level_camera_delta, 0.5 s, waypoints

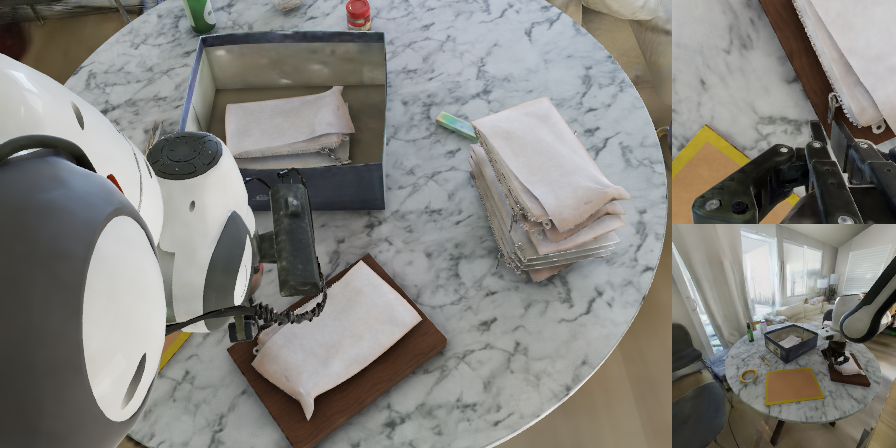R -184 809 394, -2 100 0, 13 1 -99, 14. Camera 869, -7 83 55, 100 9 0

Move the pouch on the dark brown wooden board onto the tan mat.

R502510497500500498501
